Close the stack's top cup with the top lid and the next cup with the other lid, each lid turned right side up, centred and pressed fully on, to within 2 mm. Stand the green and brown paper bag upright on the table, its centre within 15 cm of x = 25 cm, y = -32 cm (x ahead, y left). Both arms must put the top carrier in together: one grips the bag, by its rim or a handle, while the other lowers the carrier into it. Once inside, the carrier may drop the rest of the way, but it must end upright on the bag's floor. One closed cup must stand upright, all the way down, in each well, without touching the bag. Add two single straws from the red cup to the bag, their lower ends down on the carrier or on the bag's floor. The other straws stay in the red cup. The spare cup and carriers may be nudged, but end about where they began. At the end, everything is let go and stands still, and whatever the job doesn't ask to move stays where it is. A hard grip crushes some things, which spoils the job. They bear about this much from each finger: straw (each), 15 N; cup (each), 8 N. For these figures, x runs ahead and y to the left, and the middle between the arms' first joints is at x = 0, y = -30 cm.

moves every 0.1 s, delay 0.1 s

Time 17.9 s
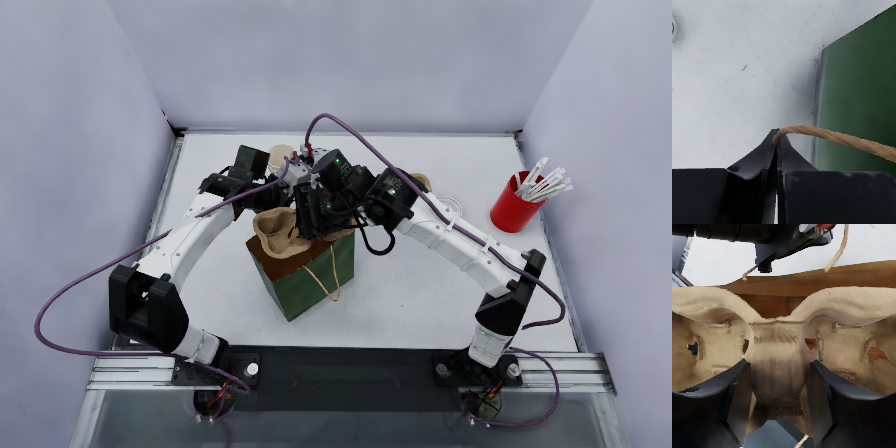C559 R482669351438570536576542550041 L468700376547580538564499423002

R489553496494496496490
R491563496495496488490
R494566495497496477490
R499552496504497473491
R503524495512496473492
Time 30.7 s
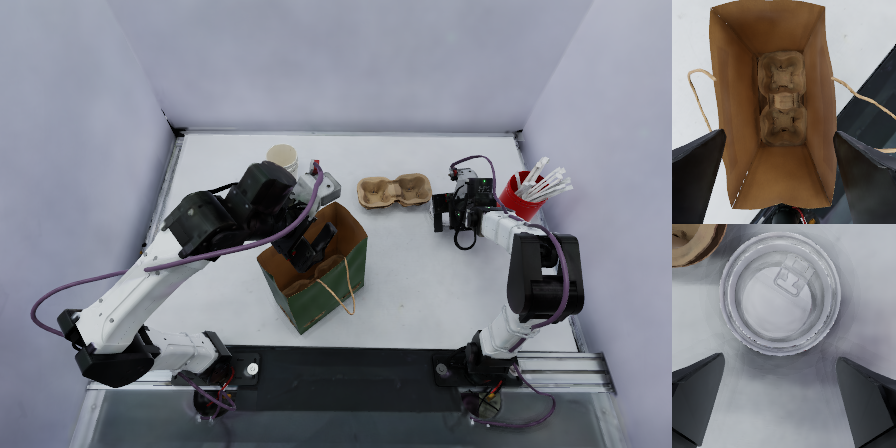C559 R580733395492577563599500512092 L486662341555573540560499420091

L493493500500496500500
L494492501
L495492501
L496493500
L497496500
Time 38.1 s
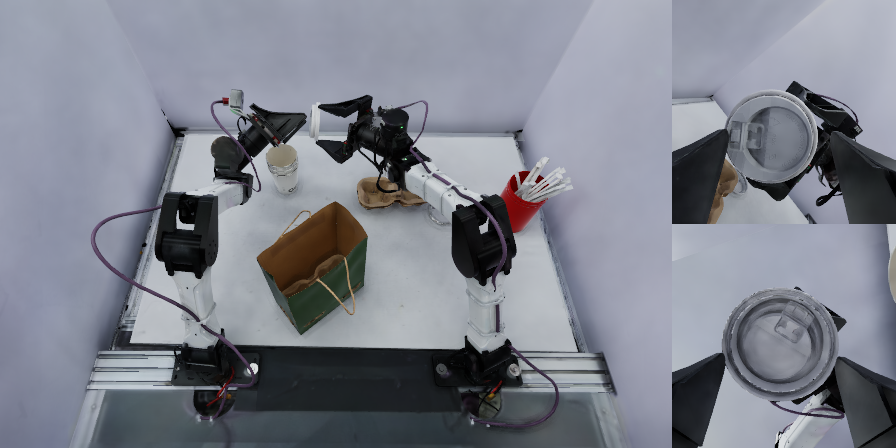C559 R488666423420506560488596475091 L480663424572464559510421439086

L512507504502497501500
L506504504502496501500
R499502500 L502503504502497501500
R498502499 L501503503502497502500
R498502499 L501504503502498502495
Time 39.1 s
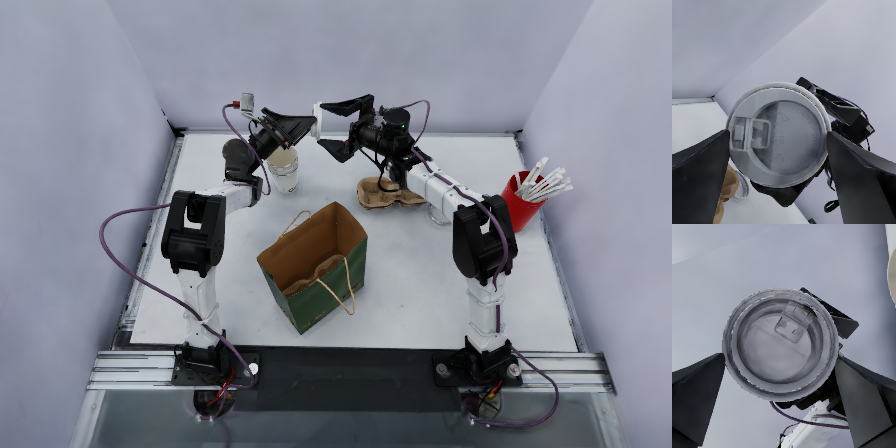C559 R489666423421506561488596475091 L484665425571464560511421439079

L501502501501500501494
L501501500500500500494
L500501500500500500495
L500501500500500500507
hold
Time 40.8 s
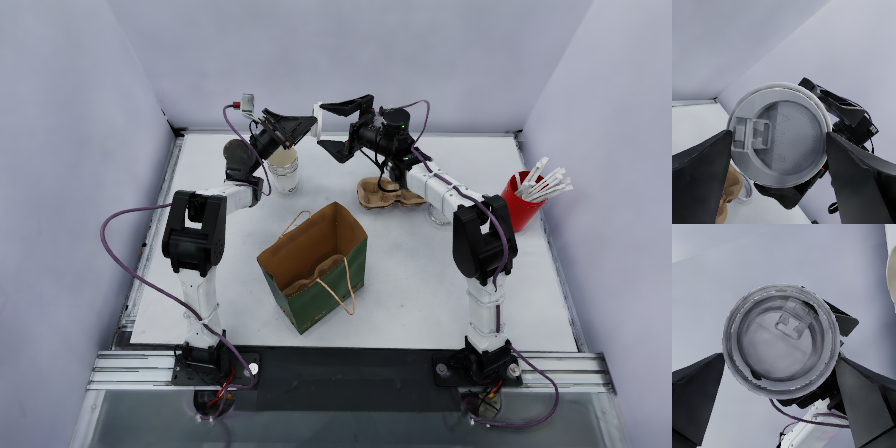C559 R489666423420507560489596474092 L485666425571464560512422439077

R523497477501501499500
R548507481507506488500 L497499508498494506500
R567517490514510477500 L493500518495488511500
R589534502521515462500 L485504527491479524500
R599552507523518451500 L478499530490472534500
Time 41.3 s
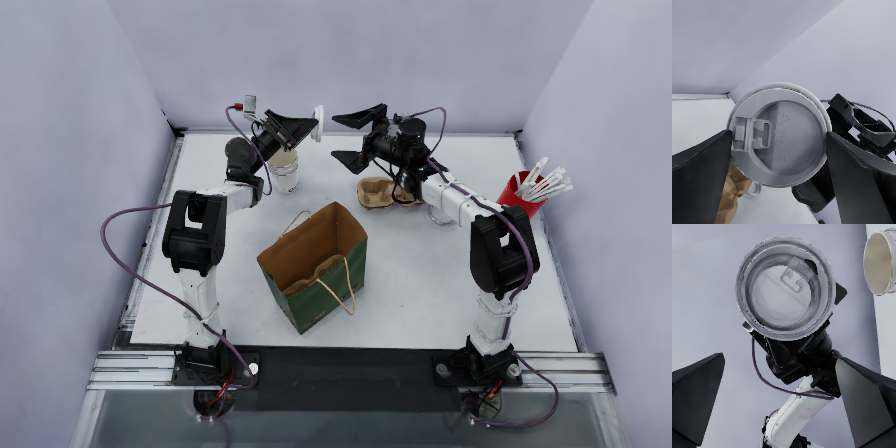C559 R500668415423511563498598481092 L484672429570473566520419445077

R600567501520515442500 L469494519490472544500
R600576494517513438500 L462494507490474550500
R601579484512509435500 L455507485486480555500
R604578476508506434500 L450521469481484558500
R602573466503501434500 L447527453478491557500
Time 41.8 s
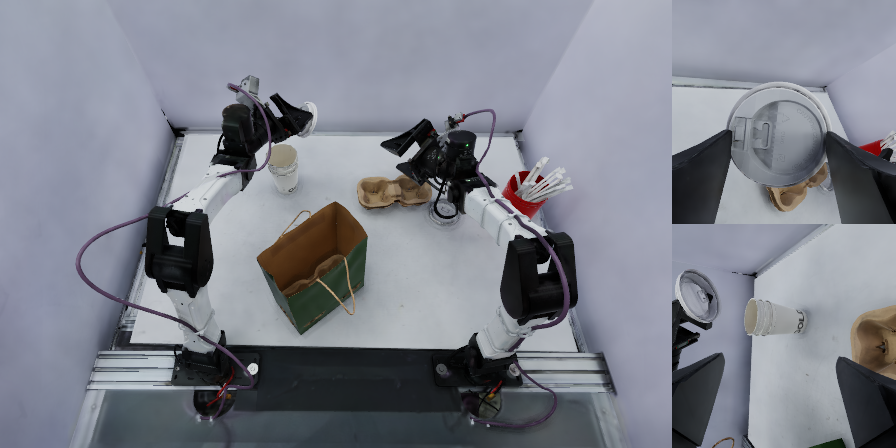C559 R536686413448532579555583502092 L475674434551514585571437468077

R601570459499498435500 L446523442477496555500
R594566453494495439500 L449513437479501549500
R586562449491493443500 L453503437482504543500
R571563453488492452500 L463495446486505534500
R560565457487492460500 L470491455490505526500
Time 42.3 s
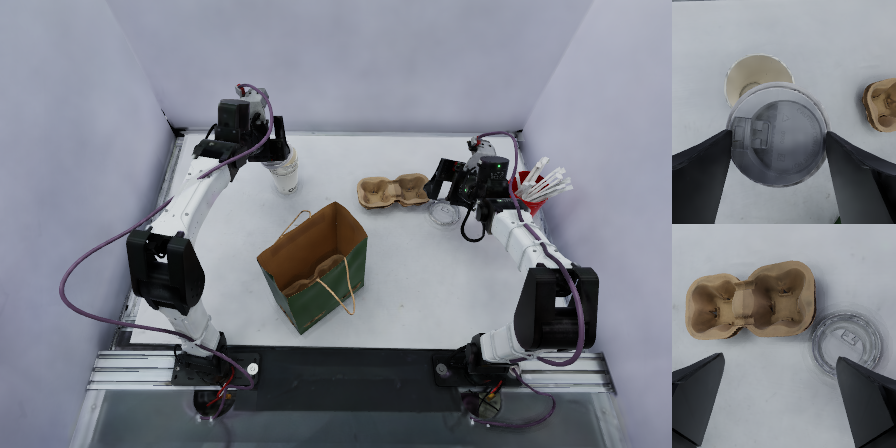C559 R569704400477555580595529507092 L458684416526560575597482481077

R539569472485495472500 L480487470495503516500
R523571485484497481500 L487485482499502509500
R510562499485499488500 L493480491503501504500
R505556506485501492500 L497477496505501502500
R502539507489501494500 L498476498506500500500
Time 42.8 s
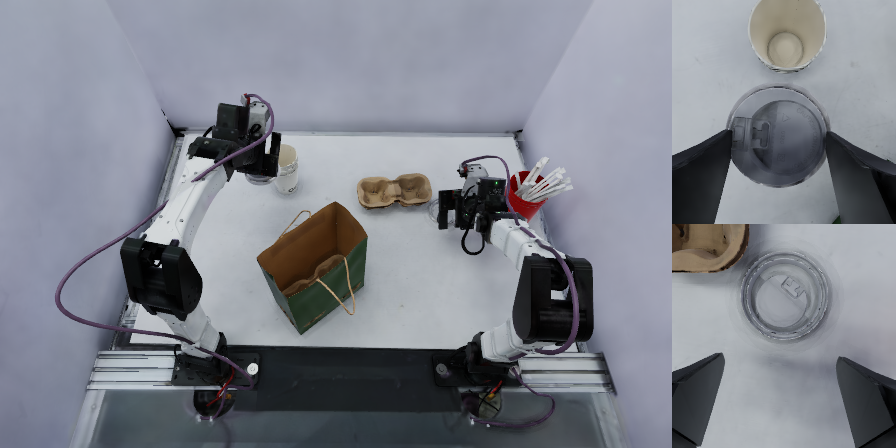C559 R579725393488571569599504513092 L452687407517572567597498478077

R503522510493502496500 L499475498506500500500
R506507511498502496500 L499476499506500499500
R507503508499502497500 L500481501505500499500
R506505503498502497500 L500492501
R506507501498502497500 L500502501
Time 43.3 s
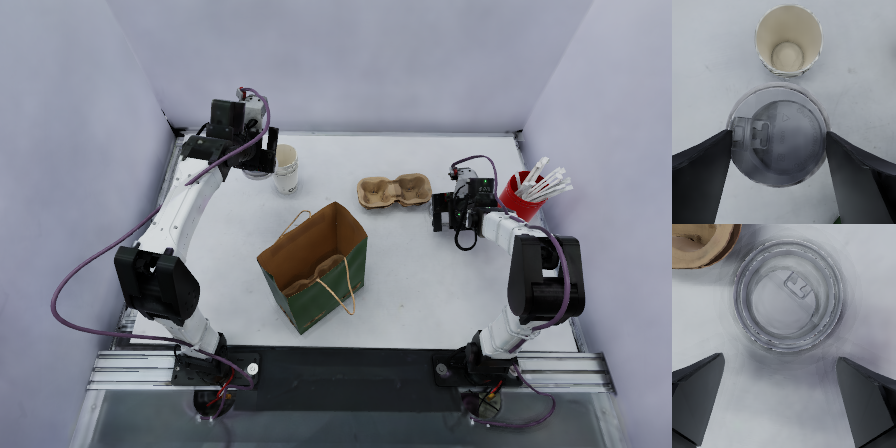C559 R578732395489576564599503513092 L452680406517568571597499477077

R506506501498502497500 L501506501
R506507501498502497500 L500506501
R505506500498502498500 L500506501
R504503500 L500506501
R502501500 L501506501
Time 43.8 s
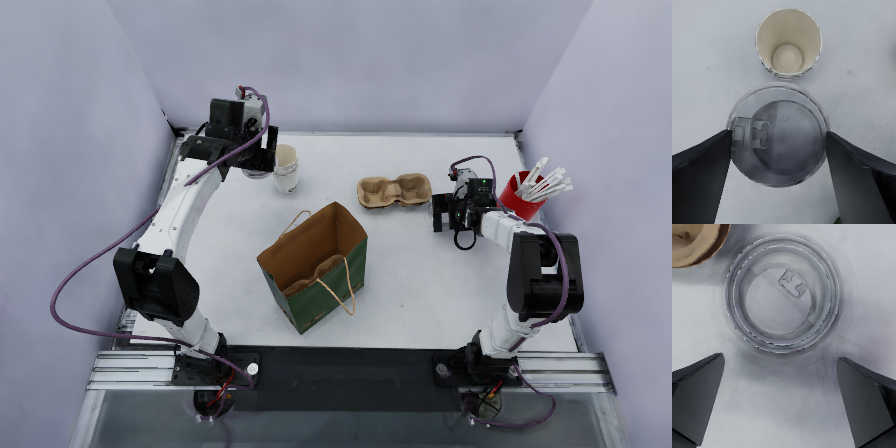C559 R579733395491577563599502512092 L452679406517568571597499477077

L500506501
L500505501
L501505501
L500505501
L504510513
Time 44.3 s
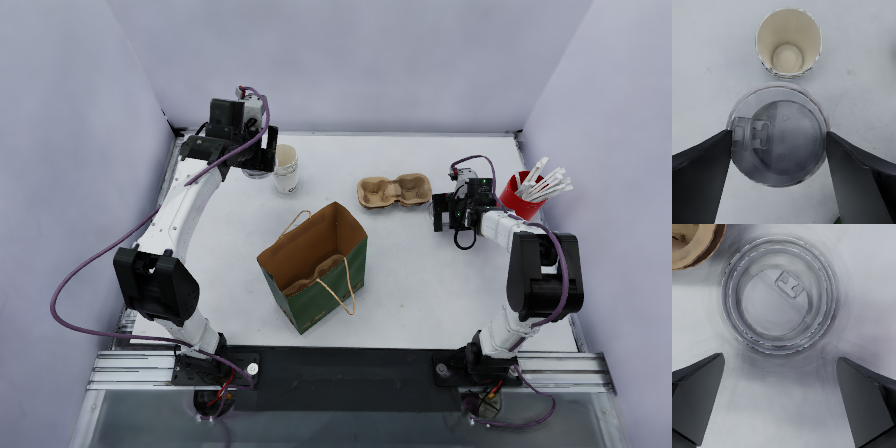C559 R580733395492577563599501511092 L452680406517568571597499477077

L507514524
L513521544
L518520558
L520516562504500499500
L519514557506500499500
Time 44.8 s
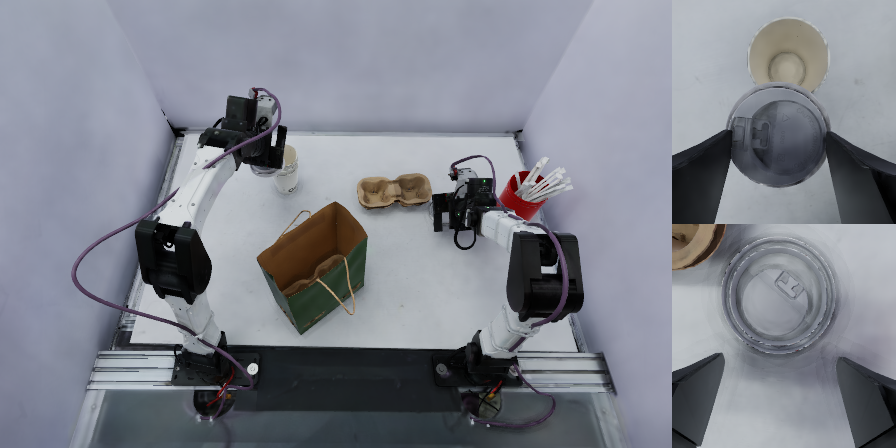C559 R580733395492577563599501511092 L455692418517573567597499477077

L514509540506500499500
L510504528506499498500
L507496517506499498500
L507496511505499498500
L506496508504499498500
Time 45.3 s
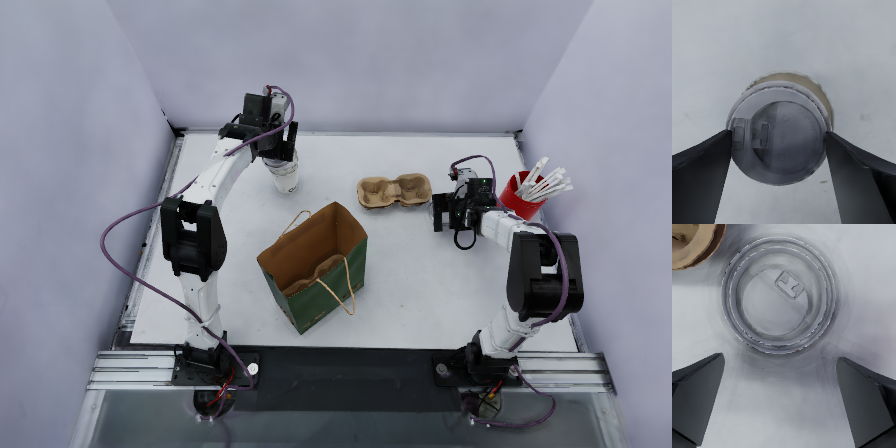C559 R580733395492577563599501511092 L459700430517571568597500476077

L505496506503499499500
L504498504
L502499503
L502499502
L502498502
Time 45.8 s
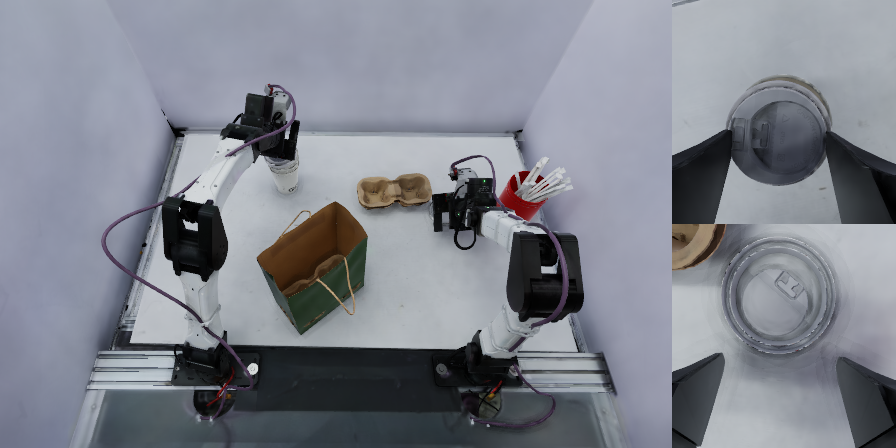C559 R580733395492577563599501511092 L460699431517570570597500476077

L502498502
L502498501
L501498501
L500498501
hold
hold
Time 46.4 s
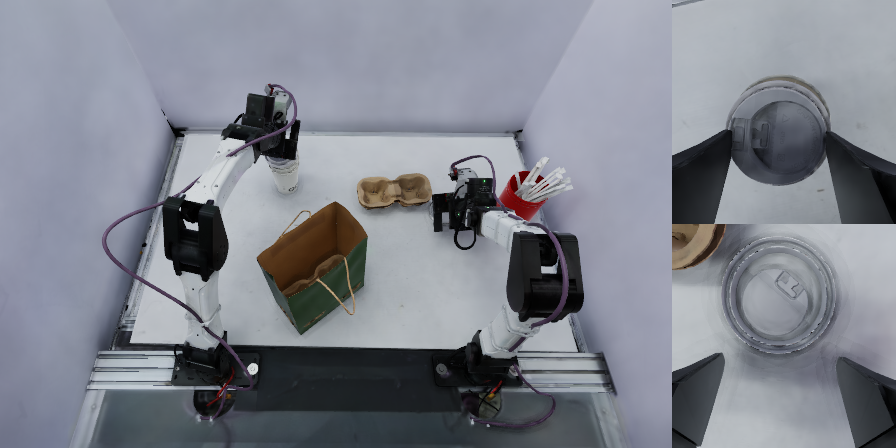C559 R580733395492577563599501511092 L461699431517569570597499477077

L500497500
L500494500
L499490499
L498485497
L496482491
L493482485
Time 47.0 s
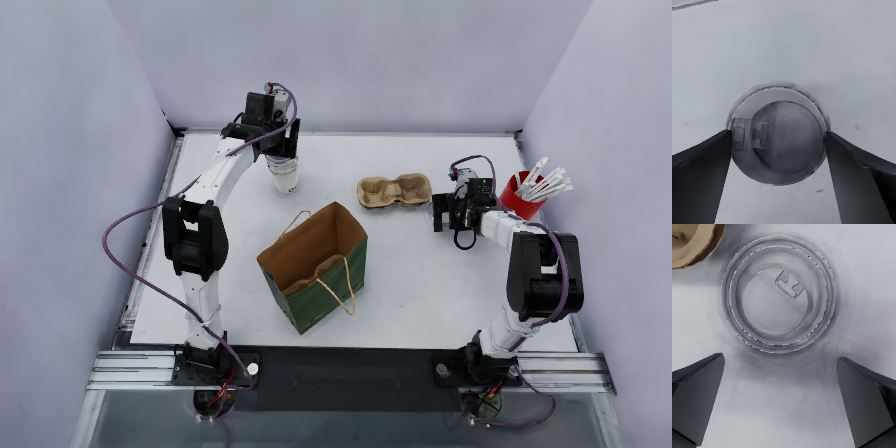C559 R580733395492577563599501511092 L461698432517569571597499477077

L491483481
L490480479
L491481480
L493484484
L495489487
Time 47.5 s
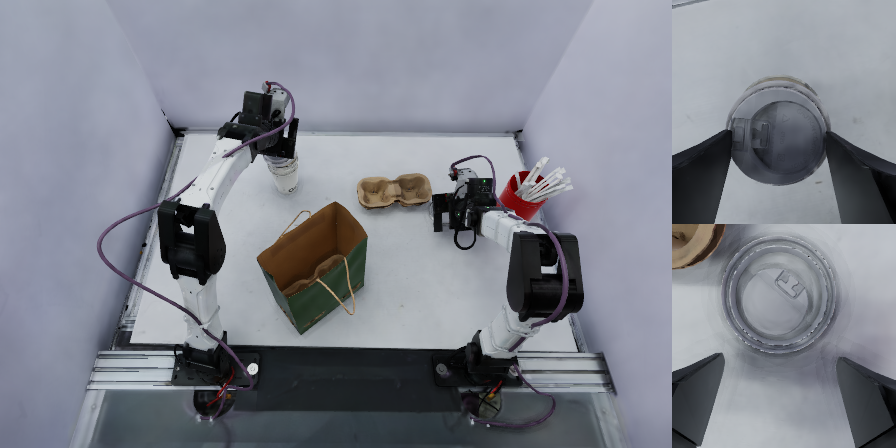C559 R580733395492577563599501511092 L460695429517568571597499477077

L495494489
L495495489
L495495489
L495494490
L496493493
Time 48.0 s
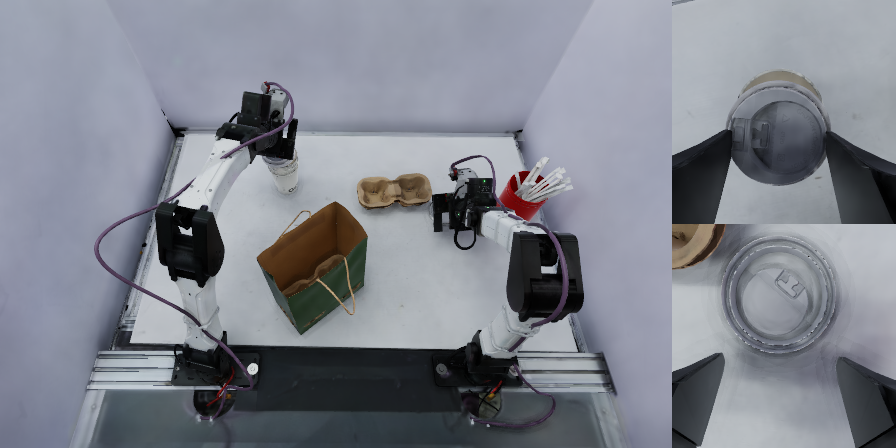C559 R580733395492577563599501511092 L460695427517569570597499477077

L497494497
L498499500
L499503501
L500504501
L501504501
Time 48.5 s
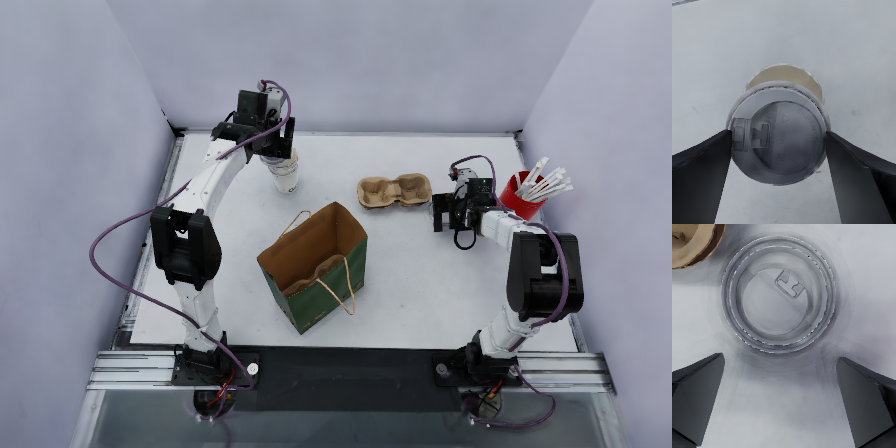C559 R580733395492577563599501511092 L458692426517569571597499478077

L501504501
L501504501
L501504501
L501503501
L501503501
L501503501
L502504505
L503504509498500500500
L505506514
L506505519497500500500
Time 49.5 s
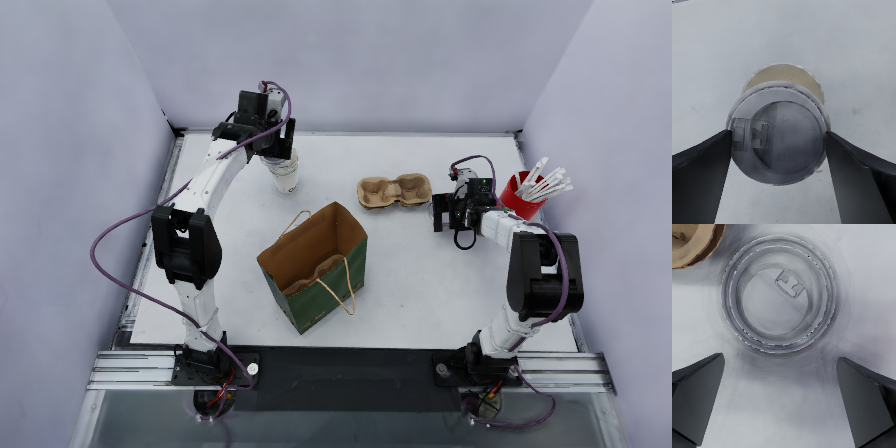C559 R580733395492577563599501511092 L459693426517570570597499477077

L506503516
L506501511
L505502505
L505502504
L505502504
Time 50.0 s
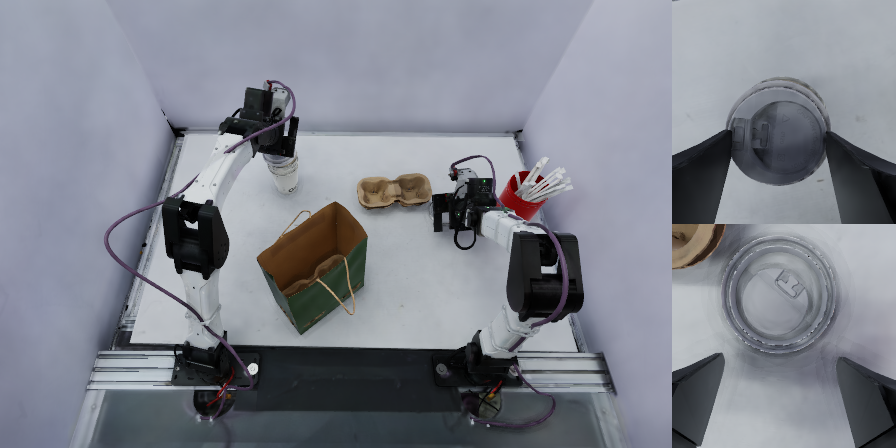C559 R580733395492577563599501511092 L460697430517572568597499477077

L504502504
L504502504
L504503504
L504503503
L503503503
L502503502
L501502501
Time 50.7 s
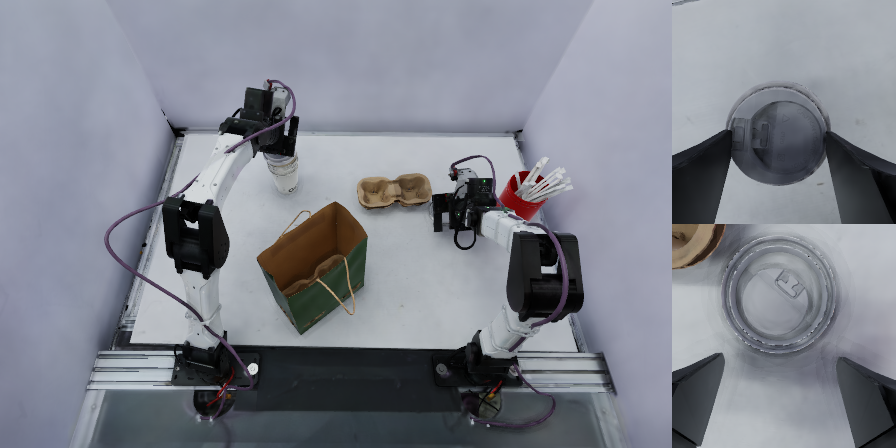C559 R580733395492577563599501511092 L460697431517571568597499477077

hold
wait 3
L501502500
L501505500
L501509500
L501512499
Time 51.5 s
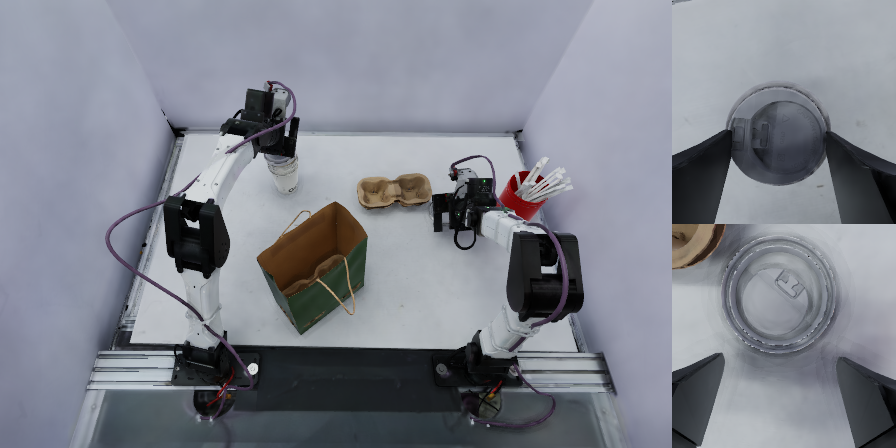C559 R580733395492577563599501511092 L460699432517571568597499477077

L501512500
L500513499
L498510497
L496508495
L498509491496500502500
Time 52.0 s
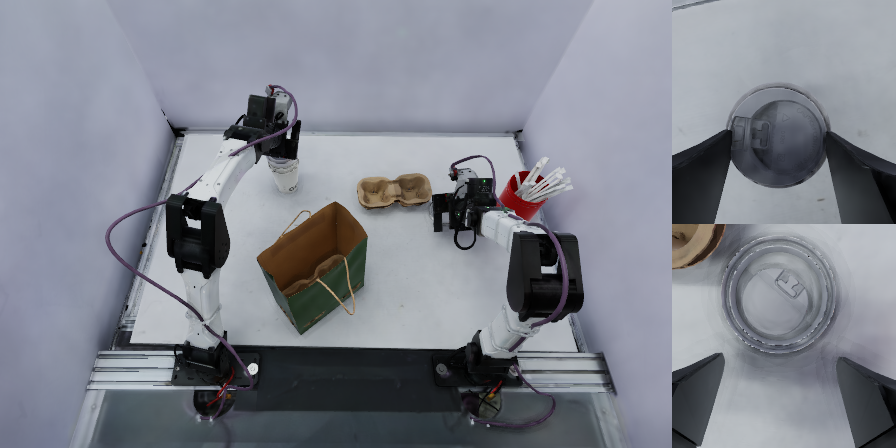C559 R580733395492577563599501511092 L461702434518568571597499477077

L500509490495500502500
L499508489494500502500
L498507490494500502500
L498501491494500502500
L498495492494500502500
L498489493495500502500
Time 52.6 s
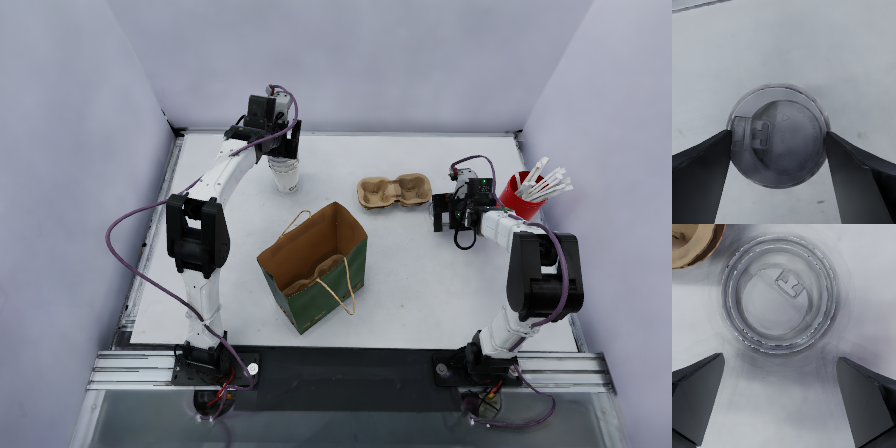C559 R580733395492577563599501511092 L461702434518568571597499477077

L498482495498500501500
L498474495501500500500
L498467495504500500500
L498458494507500499500
L498448493509500499500
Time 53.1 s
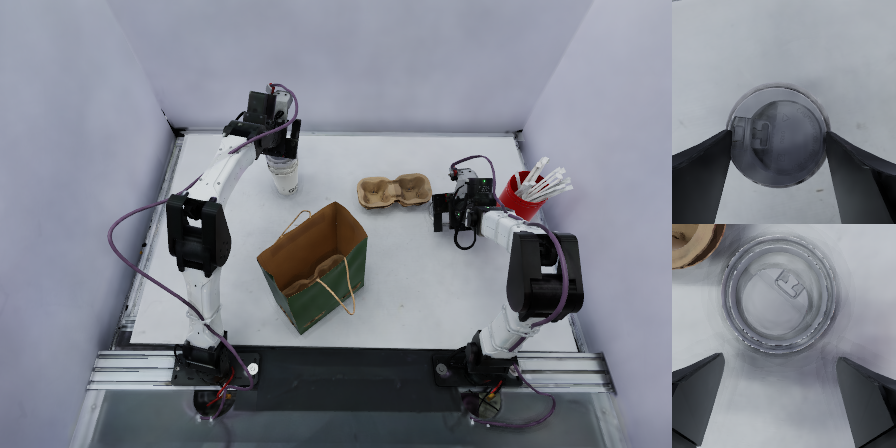C559 R580733395492577563599501511092 L461701432517571568597499477077

L497438491511500498500
L497430490513500498500
L497426489514500497500
L497426488514500497500
L496423485515500497500
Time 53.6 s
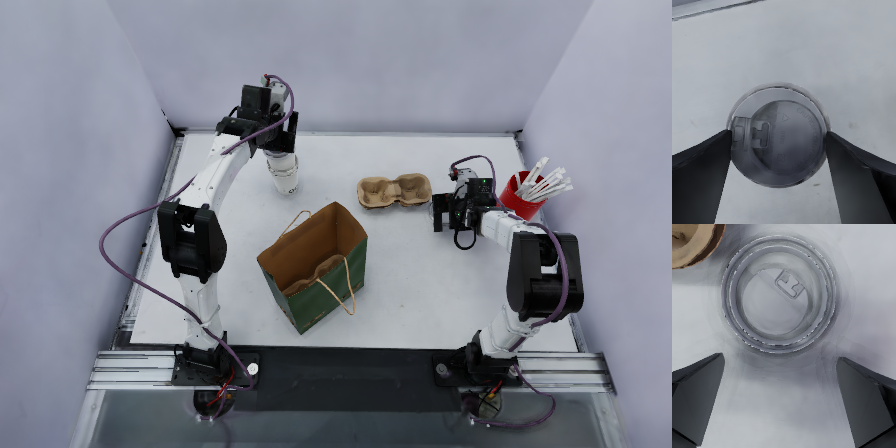C559 R580733395492577563599501511092 L460690430518566573597499477077

L495420482516500497500
L494412476518500496500
L493405472520500496500
L500405461519503496500
L508408451517506497500
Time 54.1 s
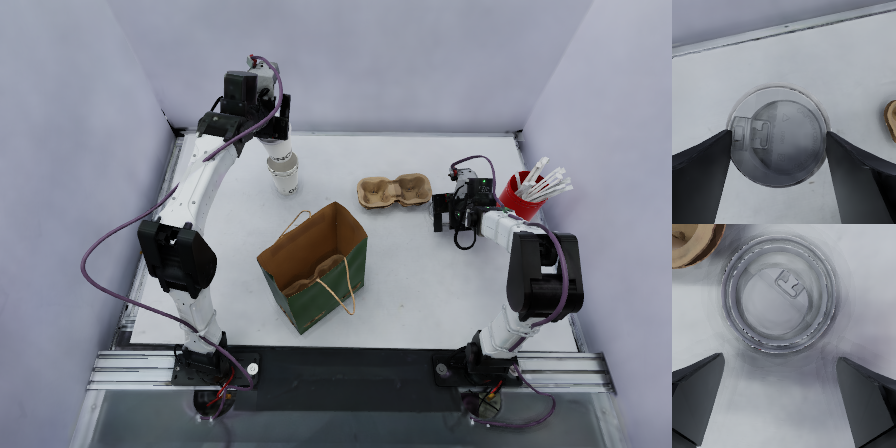C559 R580733395492577563599501511092 L459668425520553582597499477077

L525421437511512499500
L539432426506518501500
L544444416502522502500
L542454409499525504500
L533464403496526506500
